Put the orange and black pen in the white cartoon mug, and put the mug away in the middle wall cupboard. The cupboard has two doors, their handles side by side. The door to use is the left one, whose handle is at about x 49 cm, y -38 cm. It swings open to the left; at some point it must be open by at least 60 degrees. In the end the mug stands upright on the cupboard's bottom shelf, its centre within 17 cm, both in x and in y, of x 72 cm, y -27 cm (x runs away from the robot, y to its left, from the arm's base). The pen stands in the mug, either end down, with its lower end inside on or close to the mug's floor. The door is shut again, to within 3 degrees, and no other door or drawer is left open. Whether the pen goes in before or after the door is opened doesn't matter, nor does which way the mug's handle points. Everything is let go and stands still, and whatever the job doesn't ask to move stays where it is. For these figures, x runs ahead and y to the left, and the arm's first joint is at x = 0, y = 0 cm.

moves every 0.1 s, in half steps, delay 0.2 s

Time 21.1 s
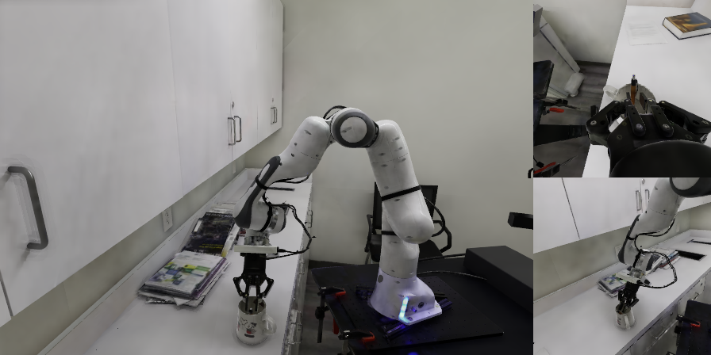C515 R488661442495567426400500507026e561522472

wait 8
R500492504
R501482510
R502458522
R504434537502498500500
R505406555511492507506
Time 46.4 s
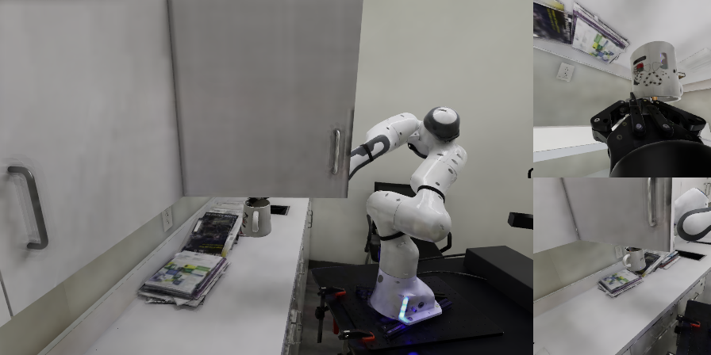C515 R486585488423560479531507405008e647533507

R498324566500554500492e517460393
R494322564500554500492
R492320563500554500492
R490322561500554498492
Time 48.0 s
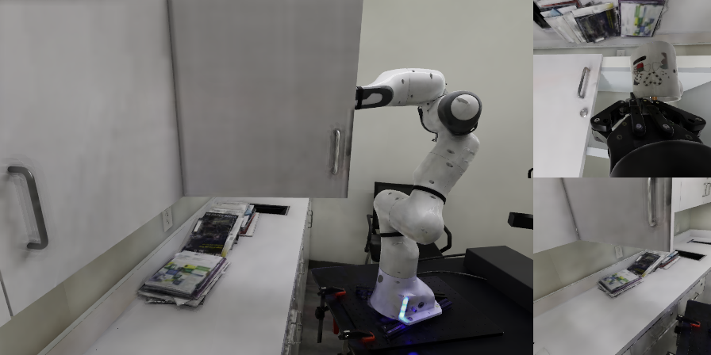C515 R474521513425560528470507405008e635513476

R491492491
R493496493
R494498497
hold
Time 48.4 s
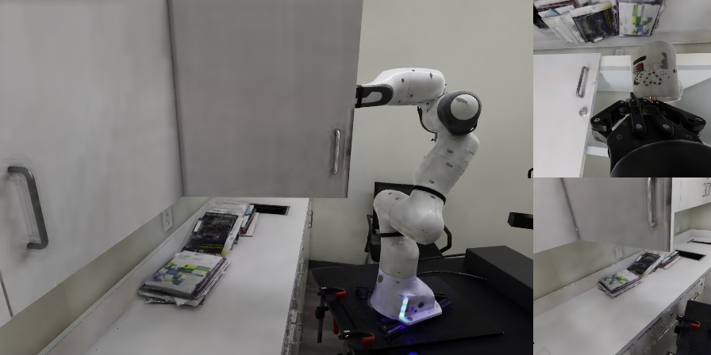C515 R473520512425560527470505405008e635513476

hold
hold
hold
hold
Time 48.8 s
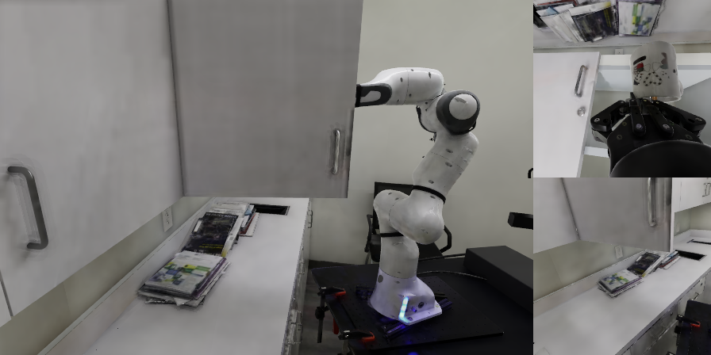C515 R472520512425560527471506405008e634513476

hold
R490502503
R477502506
R442502514
R407504521
R377504528
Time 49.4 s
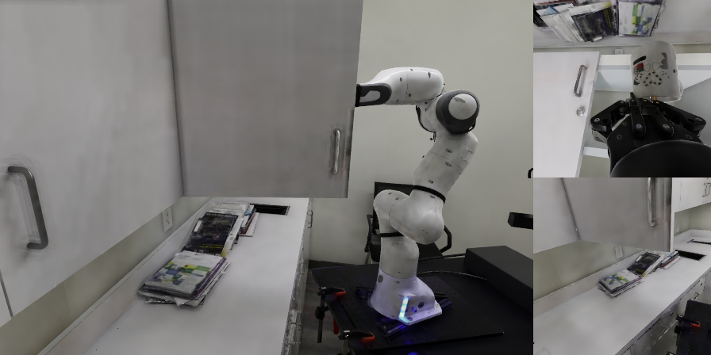C515 R471520512425561527471506405008e631512476

R354502530
R344500531
R342496533504500504492
R362496531506502505492
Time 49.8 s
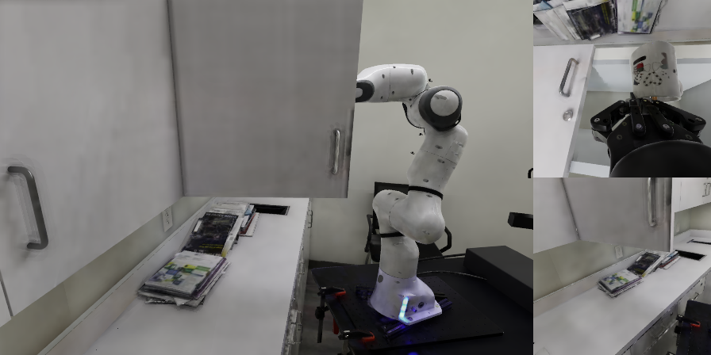C515 R458522514426562526471506404008e619509475

R380496530506502505492
R417500524505502507492
R448504519505502507492
R472508515506502505492
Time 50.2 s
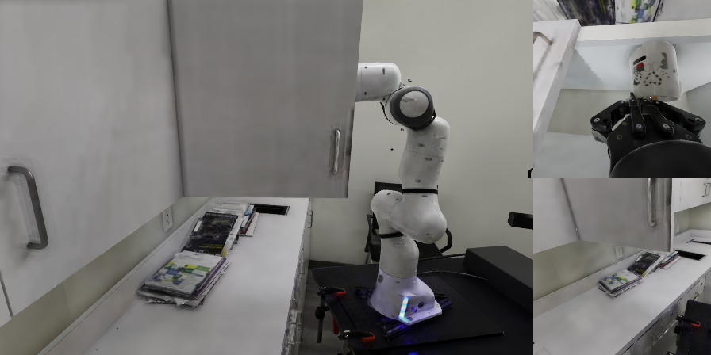C515 R440524517426563526471506404008e601508473

R489512513
R495512512
R495512512
R495512512502500502518
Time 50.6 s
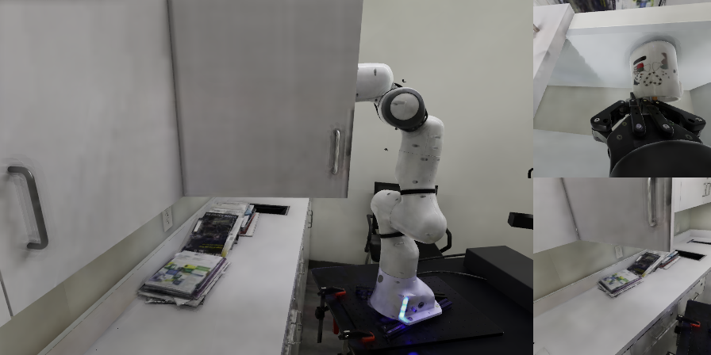C515 R436524518426561527471507405008e596509472

R495512512502500502518
R495512510502500502517
R498514504500500500507
R500514498
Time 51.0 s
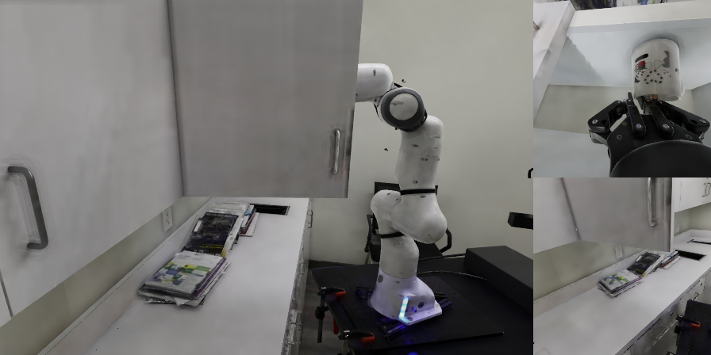C515 R435524519425560528470507405026e595509472

R502512496
R504508496
R506504499
R506502499
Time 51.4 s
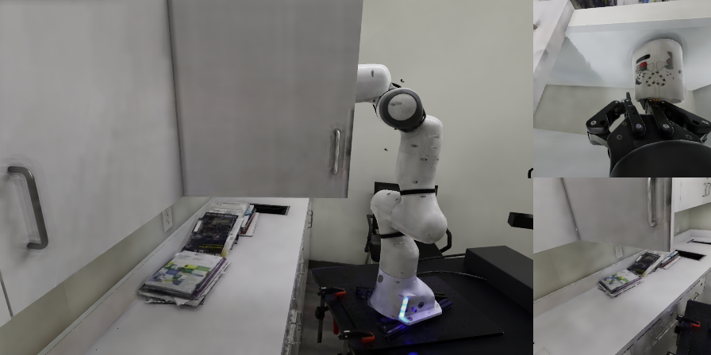C515 R435525519425560528471508405026e595509472

R506500499
R504498498
R504498498
R504498498
R504498498
hold
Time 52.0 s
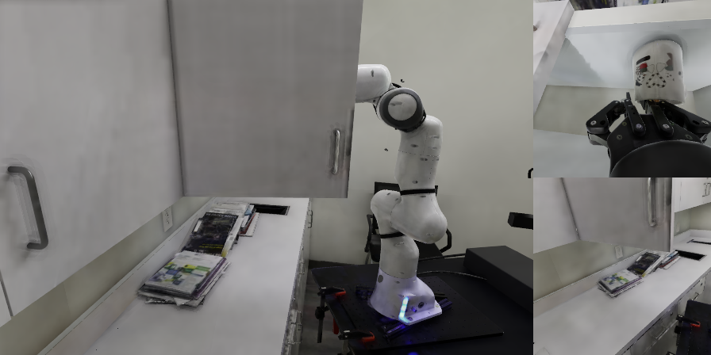C515 R435525519425560528471507405026e595509472

hold
hold
hold
hold
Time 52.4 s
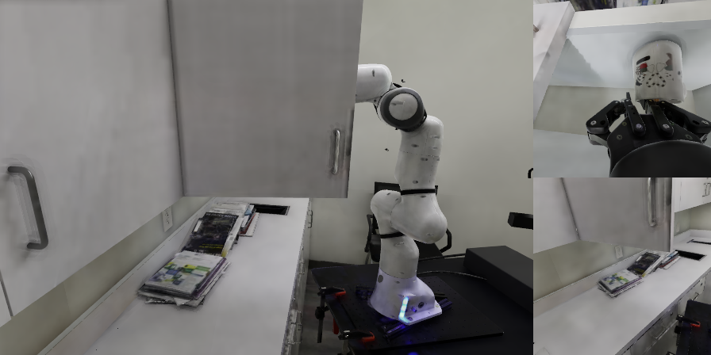C515 R435525519425560527471507405026e596509472

hold
R504496498
R510490497
R529478491
R548466485
R591460473
R630458465
R665460458
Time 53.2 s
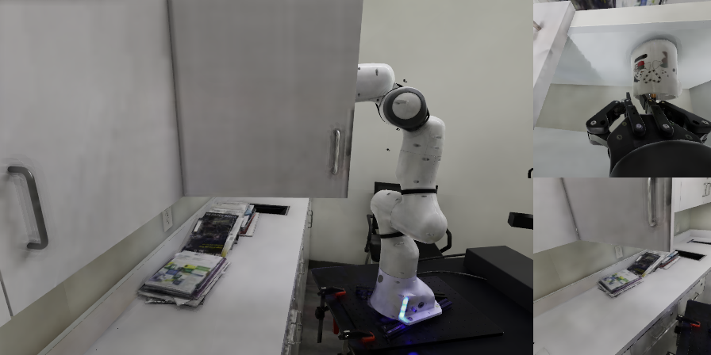C515 R438522518424559527472507404026e600509473

R685464454
R677472459
R658482463
R619494478
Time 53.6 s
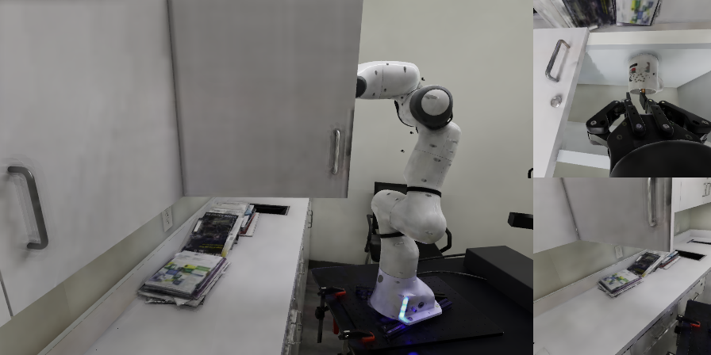C515 R457514511424560526473507404026e618509476

R584502488502506498500
R548508501502508498500
R523510508502508498500
R511510513502510496500
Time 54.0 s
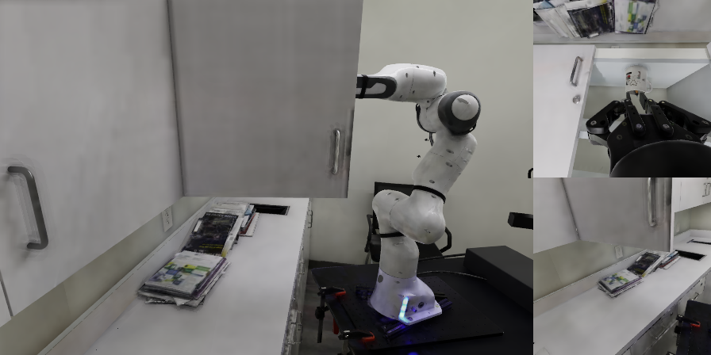C515 R474511505423560524475506403026e635513478

R504506517502510496500
R502502516502510498500
R504500519502510498500
R502500516502510498500
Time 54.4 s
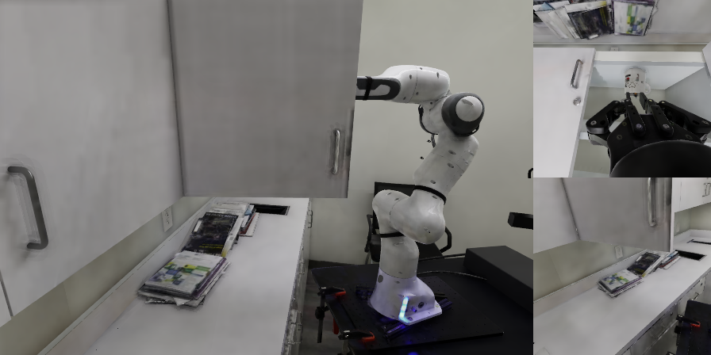C515 R476512505423560523475506403026e637514478

R501500510502506498500
R497500506
R496498504
R496498502
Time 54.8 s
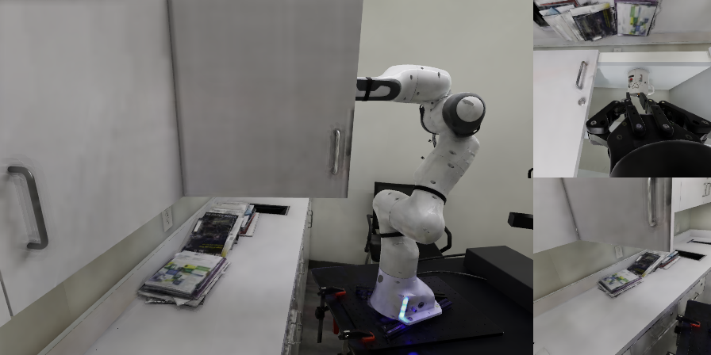C515 R477512506425560527471507404026e637514477

R496496502
R498494502
R498494502
R498494502
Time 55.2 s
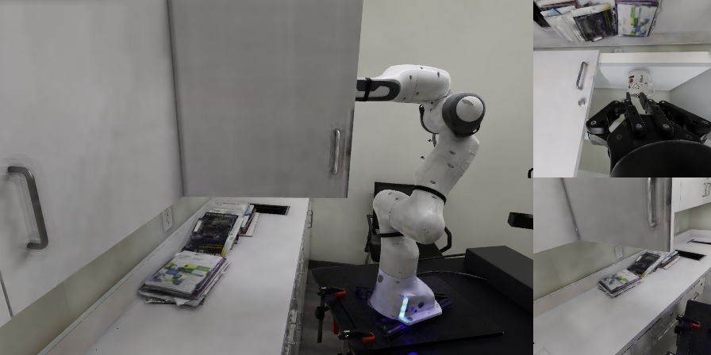C515 R476513506425560527471507405026e637514477

hold
hold
hold
hold
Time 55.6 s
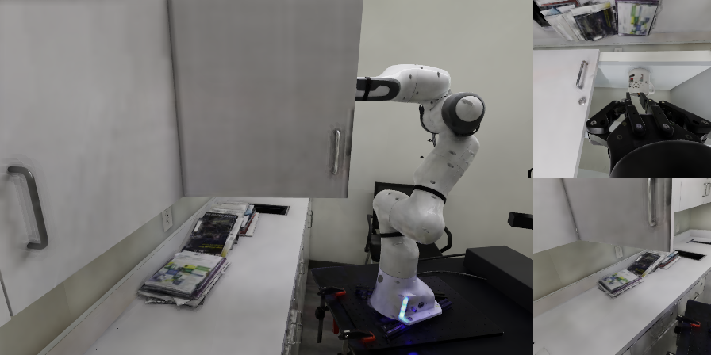C515 R476512507425560527471507405026e637514477

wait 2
R517502492
R532502483
R576502463498500498495
R616502443496502500495
R654506429494502499493
R677510421
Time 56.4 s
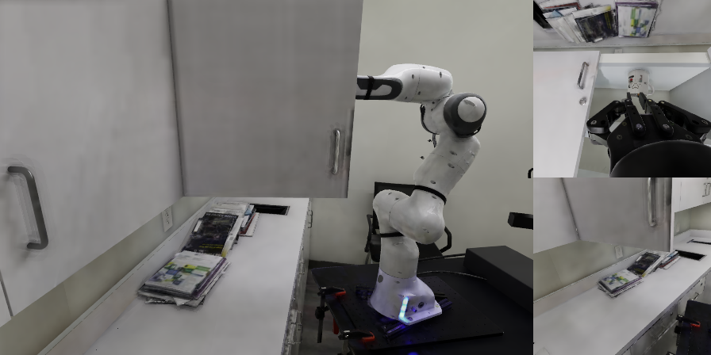C515 R479511505426561527471507405023e640515477

R687516418494502501493
R687522418494502501500
R683528416494500501494
R677530415492500501500
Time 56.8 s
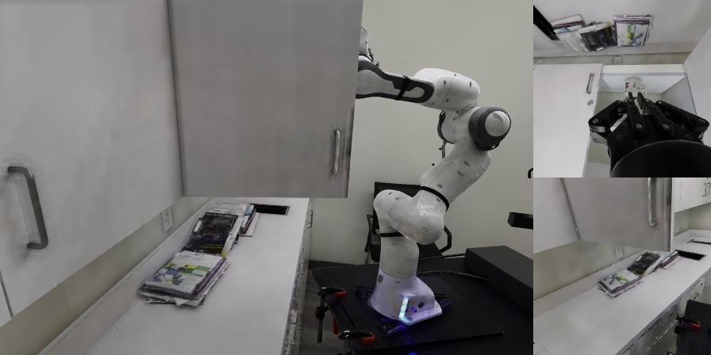C515 R505509493427563528469506405014e657526475

R673530417492500499492
R671530418492500499500
R665528416492502499494
R661526415492504501500
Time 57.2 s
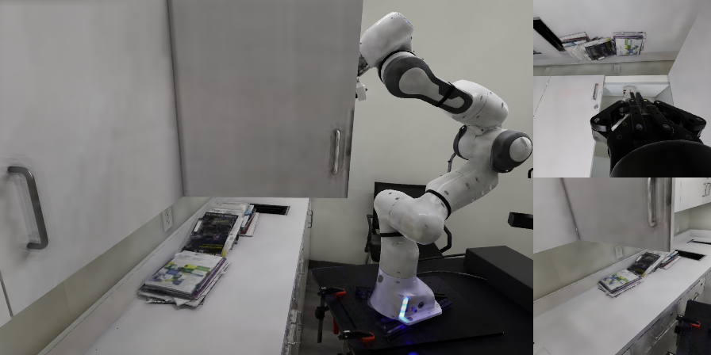C515 R527510483428564527468504405008e671539475

R642526403492510501495
R627524394494518501500
R599520375496532502500
R576514359496544502500
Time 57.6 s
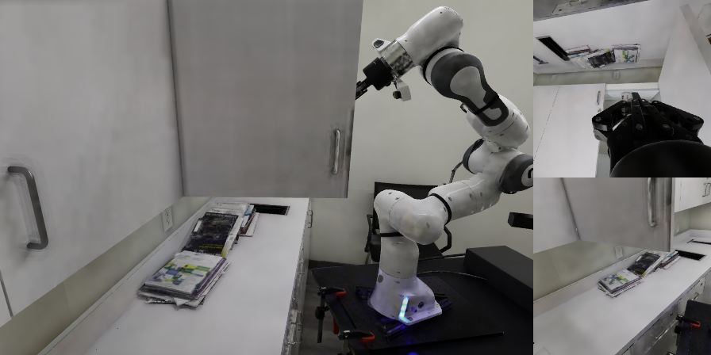C515 R551511470429565527466502406001e680553472

R545510352498554500500
R521506351498562500500
R485500362500568500500
R460496372500570500500
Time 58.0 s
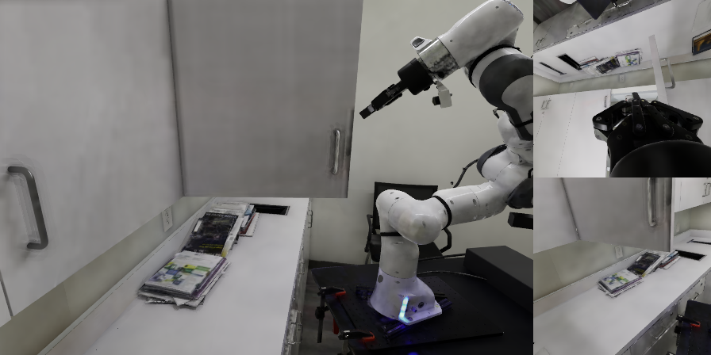C515 R565513449435564540448501415000e682557458

R438494393500566502500
R424492412500562502500
R412492451500550504500
R407494481500540504500
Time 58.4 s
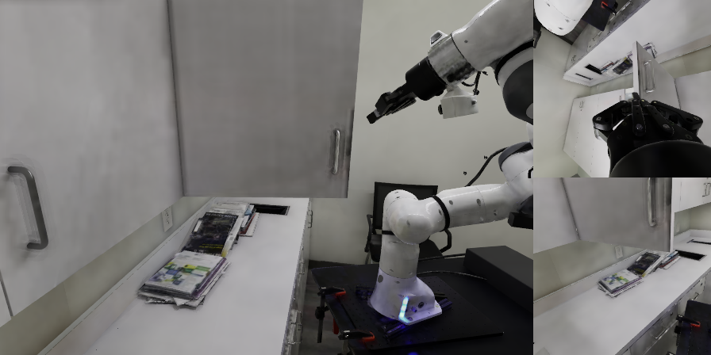C515 R561514431451560563422501438000e673551433

R411496509500528502500
R419498526500520502500
R441496532500510502500
R454494534
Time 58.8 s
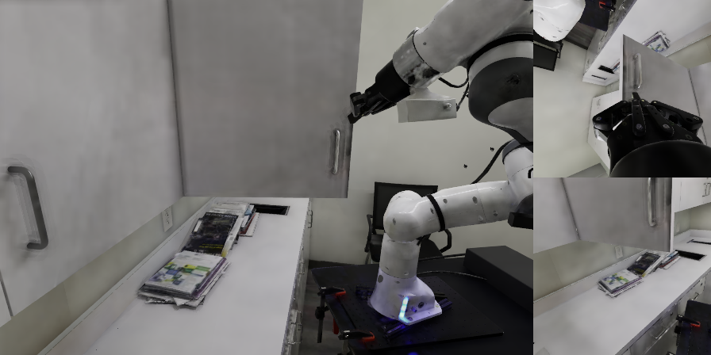C515 R549514429465558573410501456000e659545418

R467494531
R475494534502494504500
R476498544502492504500
R477502552502490504500
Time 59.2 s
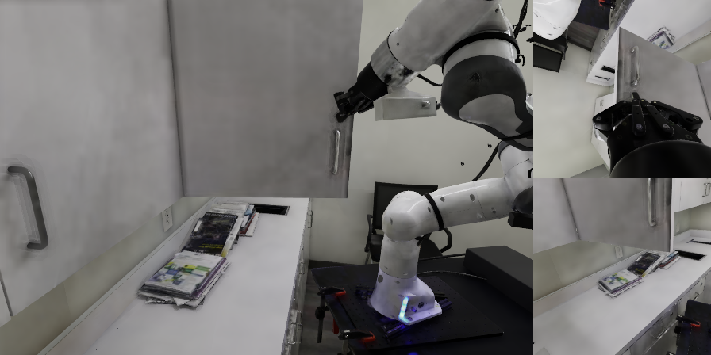C515 R544513433468559575408502460000e656542417

R479504574502486502500
R481506593502482500500
R476508622504476500500
R474510644504470500500
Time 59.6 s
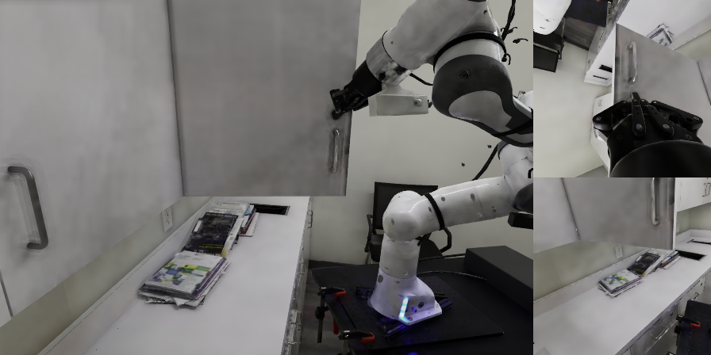C515 R542512439466559573409500458000e658542420

R466512659504466500500
R459516667504464500500
R450516664506464503500
R442518659506464503500
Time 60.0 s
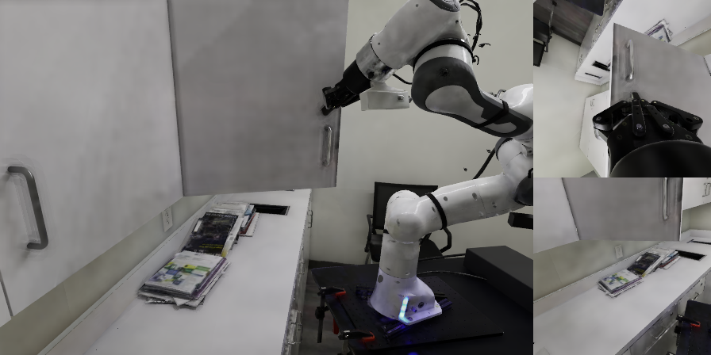C515 R538511462456559567416499446000e664541430

R433518652506464503500
R423518645506464501500
R408516636504462500500
R395516628504462500500
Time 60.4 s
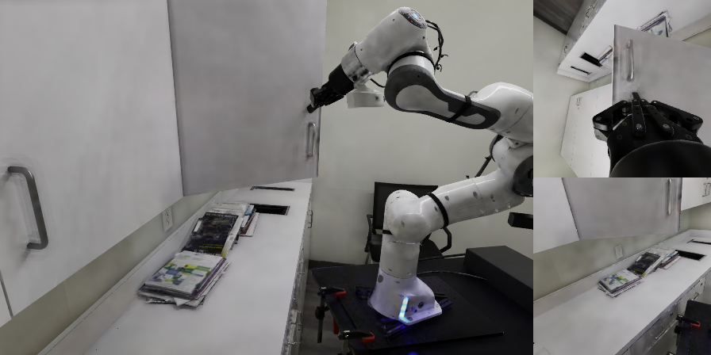C515 R531511483447559562424499435000e667539438

R383514623502462500500
R376512618502464500500
R365510609502464500500
R357504603504464500500
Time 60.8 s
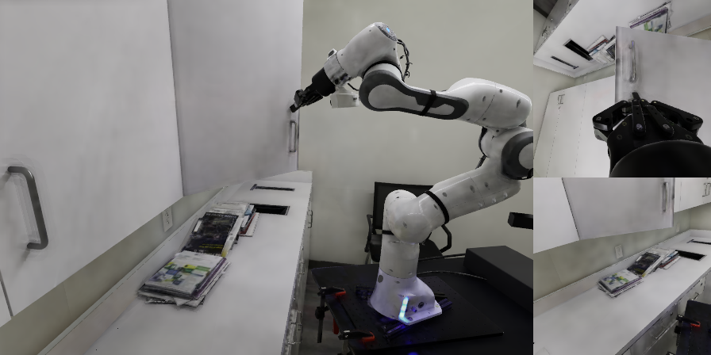C515 R517512506437558551436499423000e662530450

R348498592504464500500
R343494587504464500500
R338492578504464502500
R332490570502464502500
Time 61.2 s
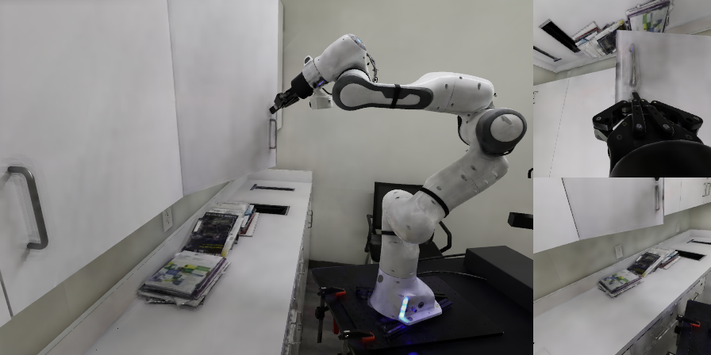C515 R501514520431559542447499415000e653521460

R342488557502468502500
R351486546502470504500
R372482534502476504500
R391482525501480506500
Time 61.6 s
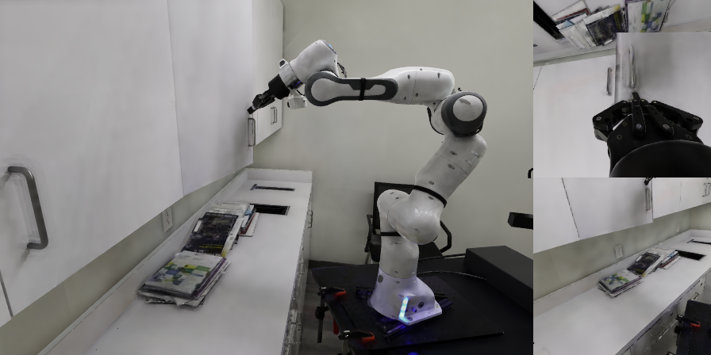C515 R481515530426559531461500408000e636513473

R420480518501484506500
R440482514501488506500
R463482508501492506500
R478484504501494506500
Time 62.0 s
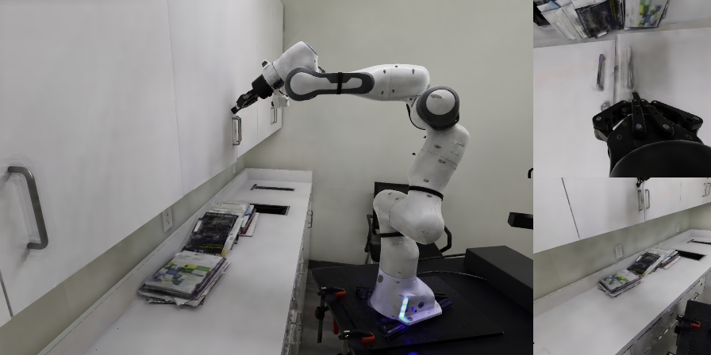C515 R467515534424560525469500405000e623510478

R486488501501496506500
R490490499499496506500
R492492499499496506500
R492492499499496506500
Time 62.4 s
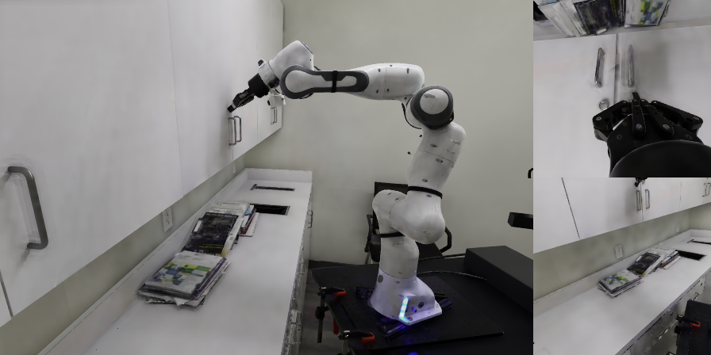C515 R464514535423560524471501404000e620510478

R492494499499496506500
R494496499
R496498500
hold
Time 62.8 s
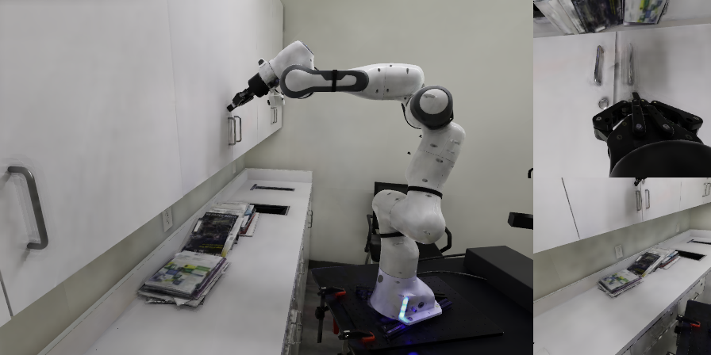C515 R464513535422558523472500404000e620510479

hold
hold
R512500497500500502514
R527500495500500502510
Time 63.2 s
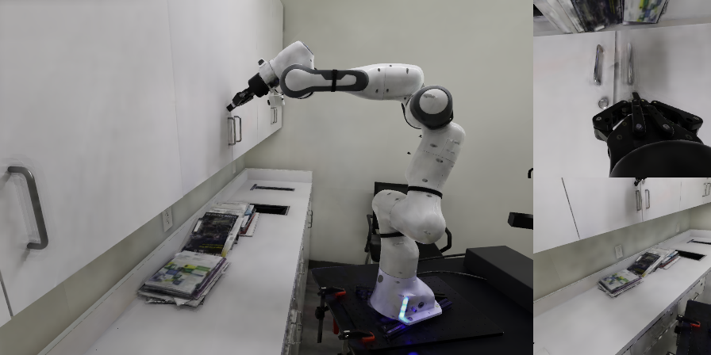C515 R464513535422558522472500404000e620510479

R564500484500500502533
R599504476500500500524
R621508472500500498540
R632512469500500498531
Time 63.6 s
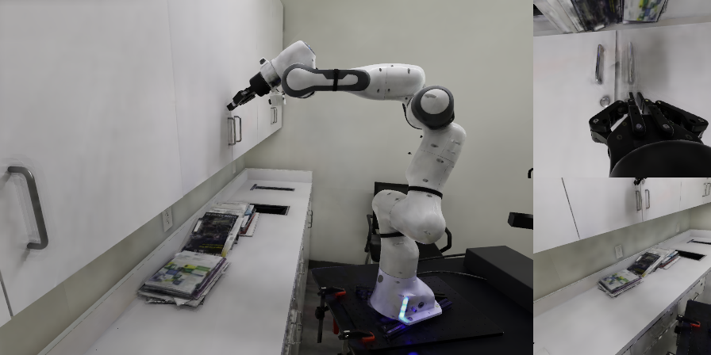C515 R466512535421557522473500404019e622510479

R614516469498502496527
R593522471498502496518
R563524476499504494509
R542526482501504494500
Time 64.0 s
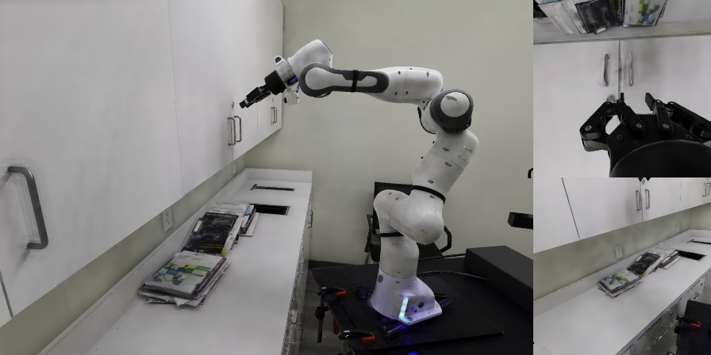C515 R479510533420556521474500403055e634514479

R529524489501506494500
R525522492501506494500
R523518494501506494500
R523516494501506494500
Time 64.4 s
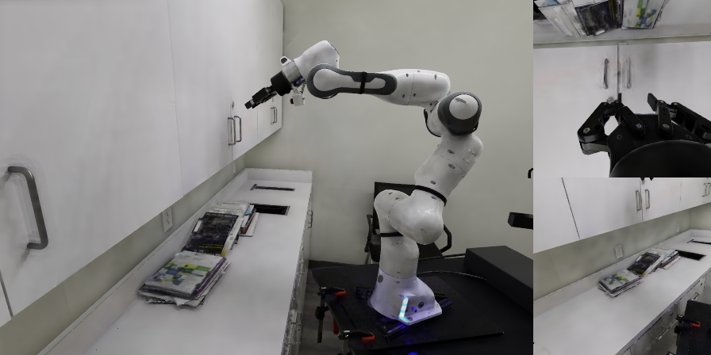C515 R482511531419556520475499403060e639515478

R523512494501506494500
R519508496
R512504499
R504502500
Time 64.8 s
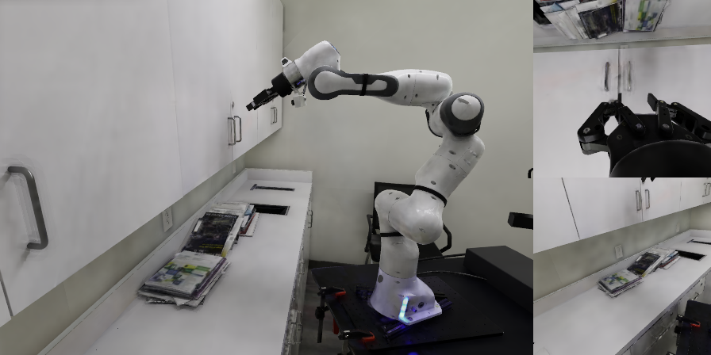C515 R484513531421557523473500404060e640516478

hold
R496502502
R496500502
R496500502
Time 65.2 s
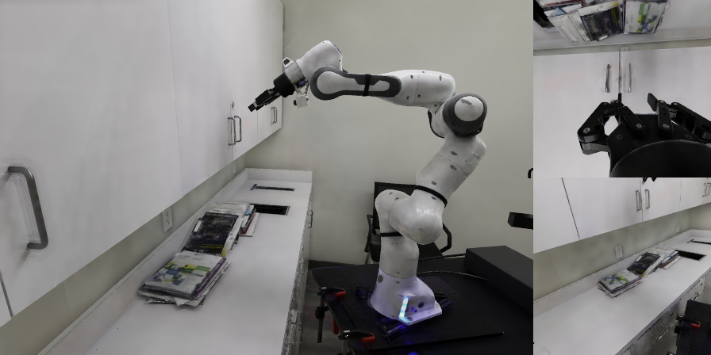C515 R486513530422558523472500404060e642516477

R496498502
R496498502
R496498502
R496498502
R496498502
R496498502
R496498502
R498496502
R498496502
R498496502
R498496502
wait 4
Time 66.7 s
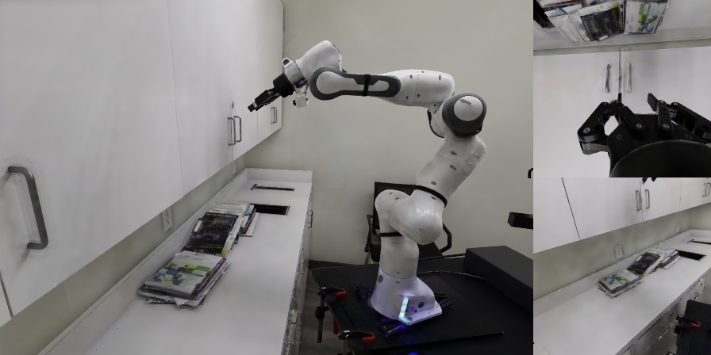C515 R485513531422558523472500404060e641516477

hold
hold
hold
hold
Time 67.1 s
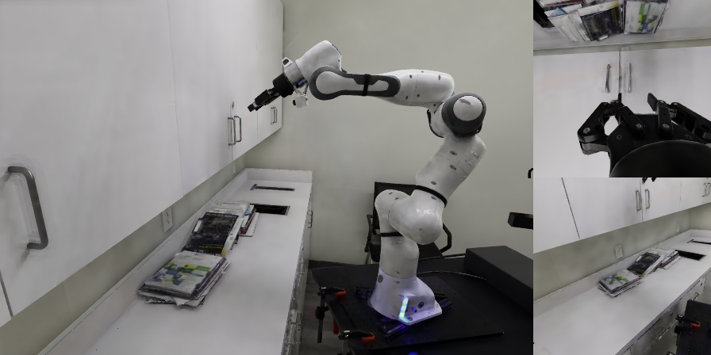C515 R485513531422558523472500404060e641516477

hold
hold
hold
hold
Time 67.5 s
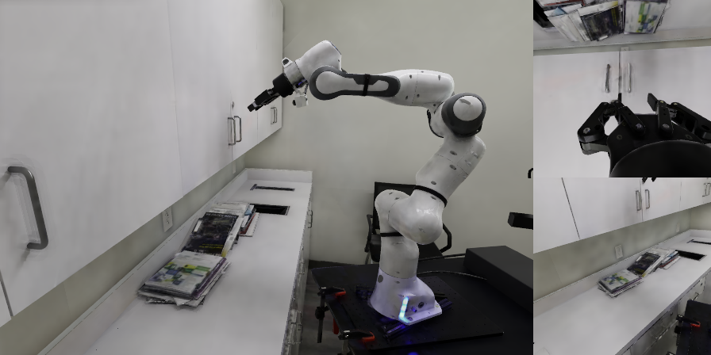C515 R485513531422558523472500404060e641516477

hold
hold
hold
hold
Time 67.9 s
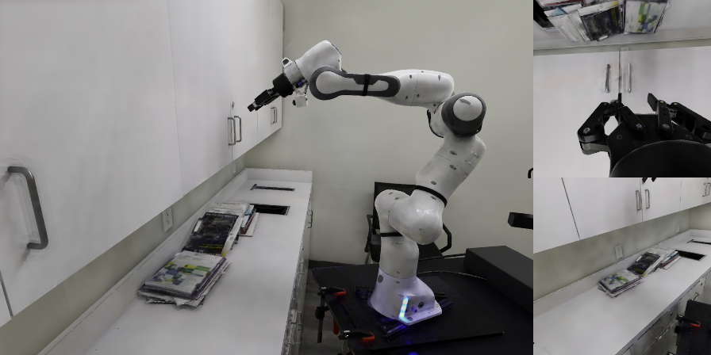C515 R485513531422558523472500404060e641516477

done
